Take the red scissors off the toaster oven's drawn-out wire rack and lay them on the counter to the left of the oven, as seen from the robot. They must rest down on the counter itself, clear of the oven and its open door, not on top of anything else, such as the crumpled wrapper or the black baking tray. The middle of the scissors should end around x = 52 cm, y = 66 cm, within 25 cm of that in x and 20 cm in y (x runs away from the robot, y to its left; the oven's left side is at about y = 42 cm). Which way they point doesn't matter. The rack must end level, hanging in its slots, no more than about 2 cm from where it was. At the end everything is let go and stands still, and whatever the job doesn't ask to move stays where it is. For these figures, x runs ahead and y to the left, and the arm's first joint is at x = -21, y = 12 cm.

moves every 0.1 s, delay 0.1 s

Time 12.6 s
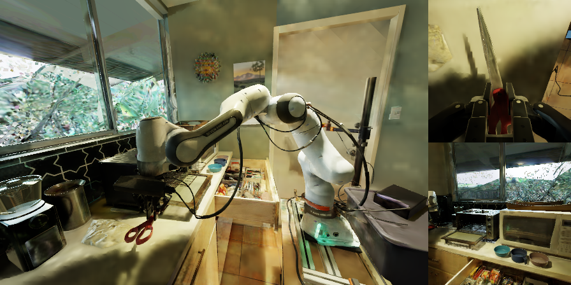C512 R436592365487599501598513487022e557504401

R476540480502502504490
R479533483502502504490
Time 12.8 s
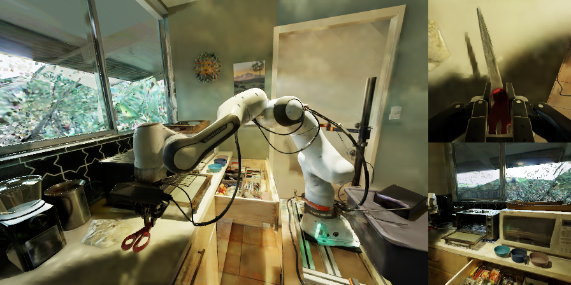C512 R435597363487599501598513486022e554507400

R481533486502502504490
R483531489502502504490
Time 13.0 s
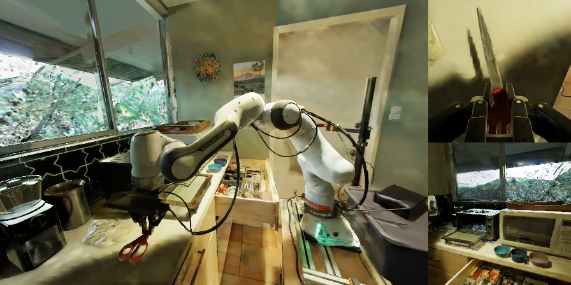C512 R433603360487599501598513487022e552510399

R484529491502503504490
R486524492502503504490
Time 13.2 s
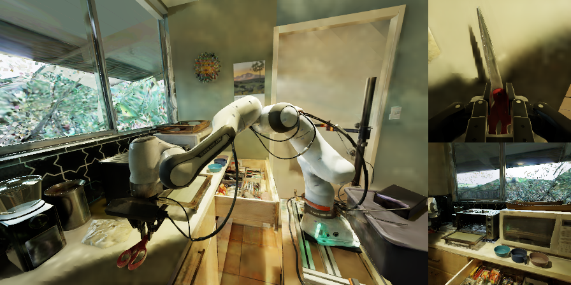C512 R432607359488599501598512487022e550512398

R487521493502502505490
R489517494502502505490
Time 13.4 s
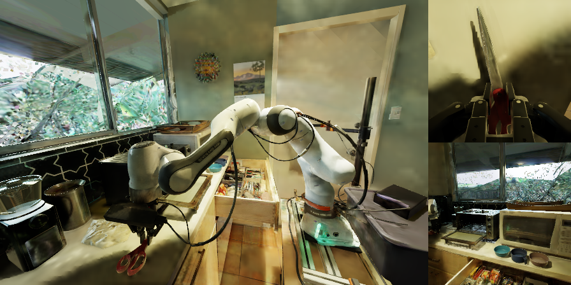C512 R432610359488599501598512486022e549513398

R490515495502502505490
R491514496502502504490
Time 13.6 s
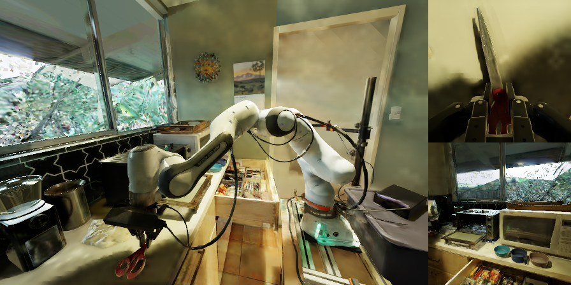C512 R431612358487599501598513486022e548515398

R492513496502502504490
R492510496502502504490
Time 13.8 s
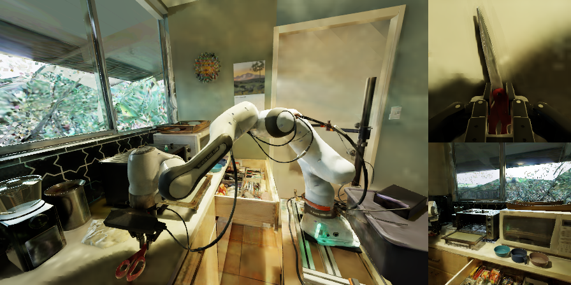C512 R431615358487599501598513486022e547516398

R492510496502502504490
R492510496502502504490
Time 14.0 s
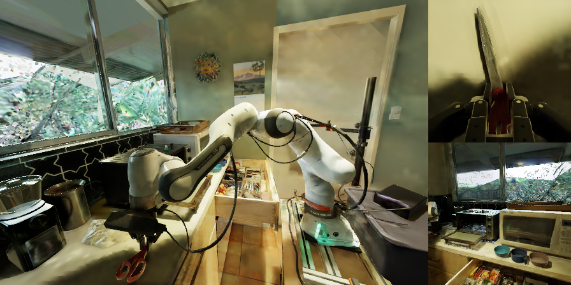C512 R431616358488599500598512486022e547516398

R492510496502502504490
R492508496502502505490
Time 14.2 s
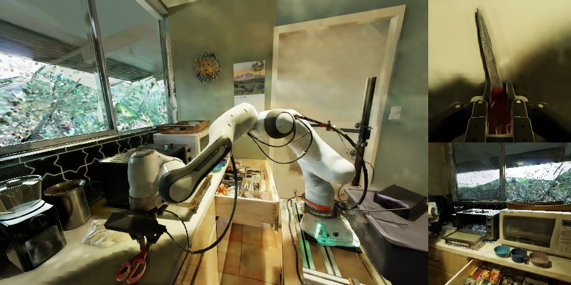C512 R431617359488599500598512486022e546516398

R492506496502502505490
R493504496502502504490
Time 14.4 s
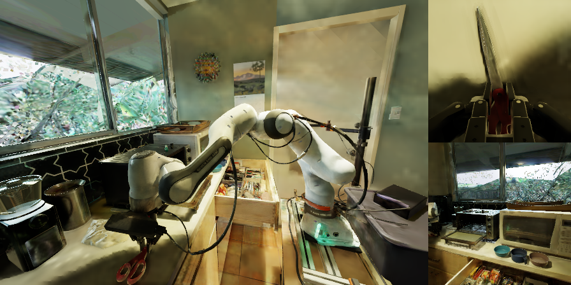C512 R430618358487599500598513486022e546517397

R494503496502502504490
R494503496502502504490
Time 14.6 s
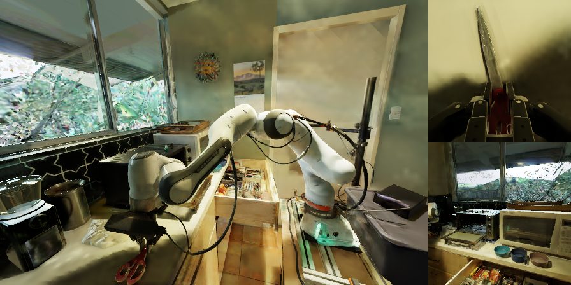C512 R430618358487599501598513486022e546517397

R495503496502501503490
R498503497
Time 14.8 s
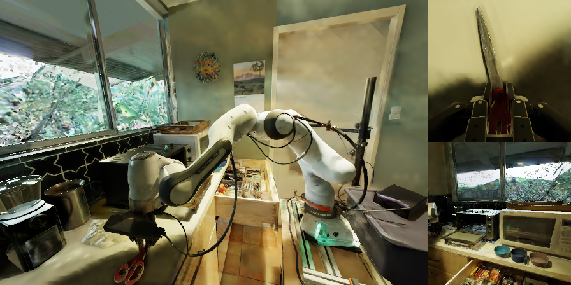C512 R429618358486599501598514485022e546517397

R499502499
hold
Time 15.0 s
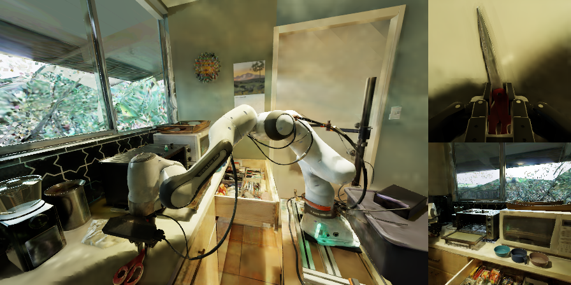C512 R429618357484599502598516485022e546517396

hold
hold
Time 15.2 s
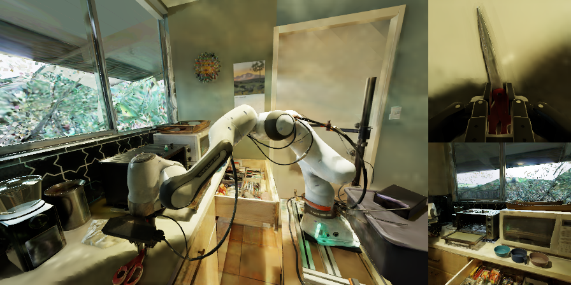C512 R429618357484599503597516485022e546517396

hold
hold
R500500500500500500520
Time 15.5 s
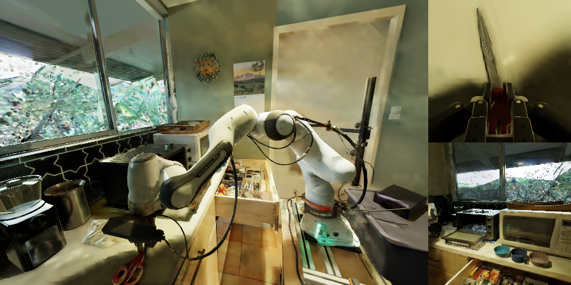C512 R429618357484599503597516485022e546517396

R500500501500500500520
R500500501500500500520
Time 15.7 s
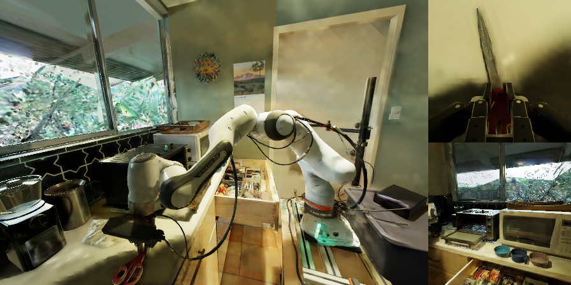C512 R429618357484599503597516485026e546517396

R501500500500500500512
hold
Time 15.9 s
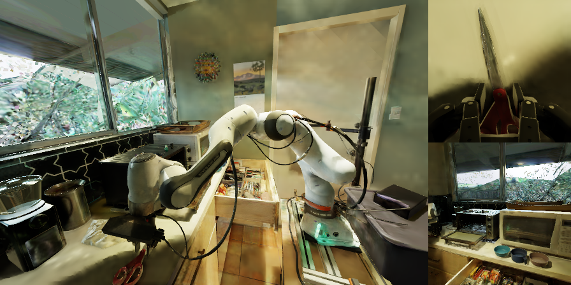C512 R429618357484599503597516485041e546517396

hold
hold
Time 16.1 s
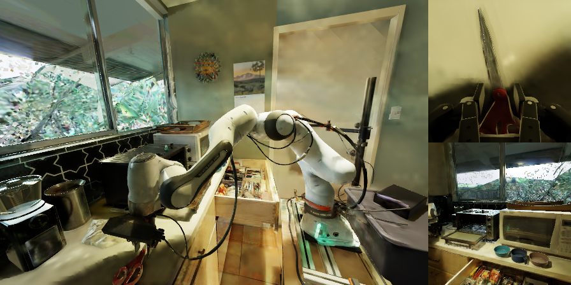C512 R429618357484599503597516485042e546517396

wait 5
R501490500500500500514
R501480500500500500514
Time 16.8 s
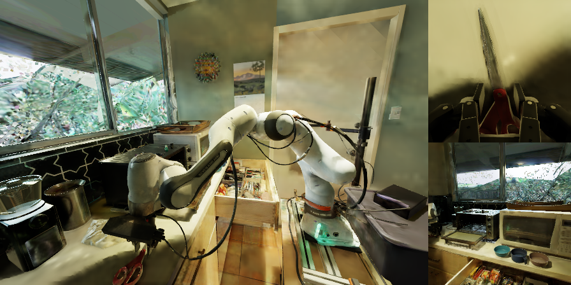C512 R429618357484599503597517485043e546517396

R506461501500500500511
R512444502
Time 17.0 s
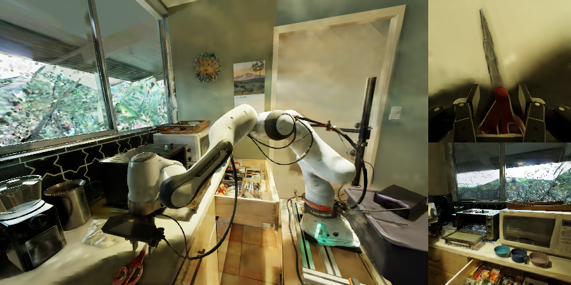C512 R428617357483598503597517485055e546517396

R521441503
R528444503
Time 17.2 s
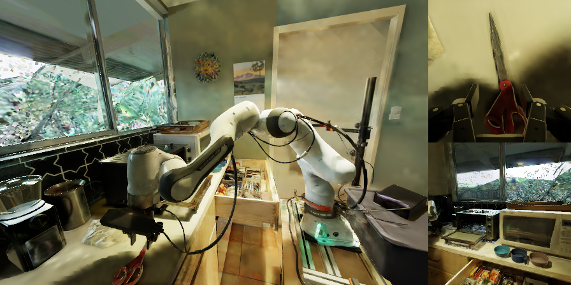C512 R427610358481598503597519485056e548514396

R528463502499500496500
R524481502499500496500
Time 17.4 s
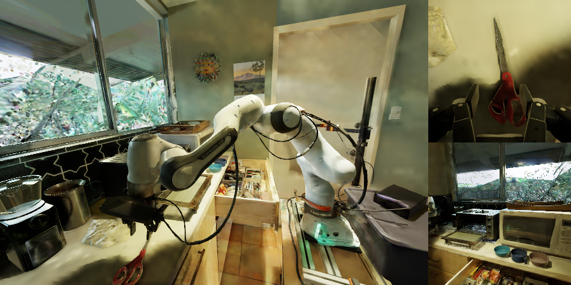C512 R428603358480598504597520485056e551511397

R519494501499500496500
R516501501498500495500
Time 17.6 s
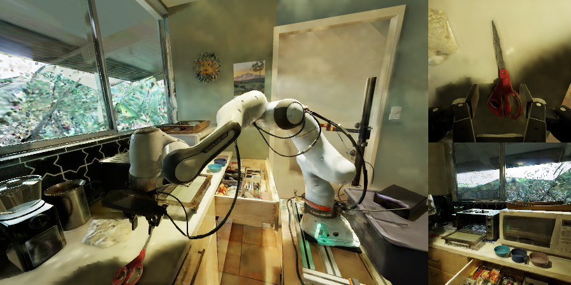C512 R431598358480598504597520485056e554508397

R513501500498500496500
R511499500498500496500
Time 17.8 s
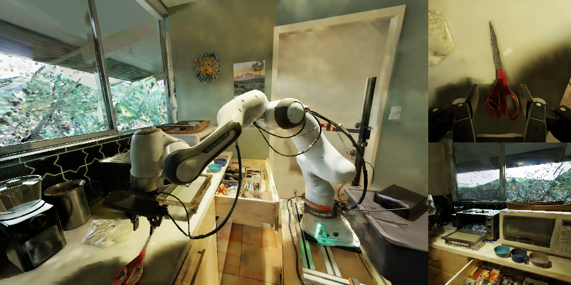C512 R432599358481598504597520485056e554507397

R509497501499499497500
R507496500
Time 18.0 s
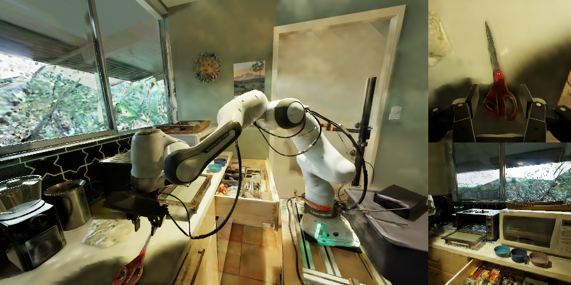C512 R433599358482598504597518484056e554507397

R505496500
R503498500
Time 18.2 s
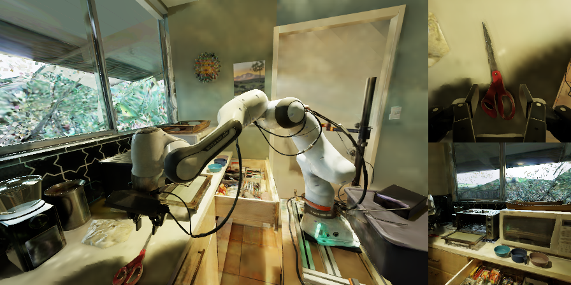C512 R434598358483599503597517484056e555507397

hold
hold
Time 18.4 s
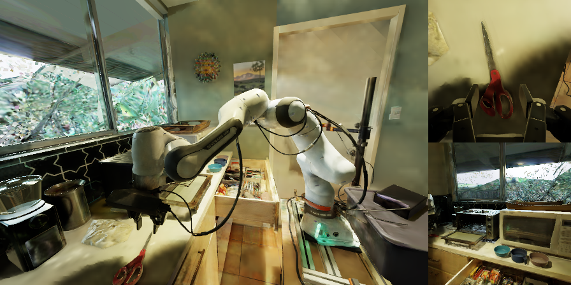C512 R435598358484599503597517484056e555506397

R499502500
R498501499
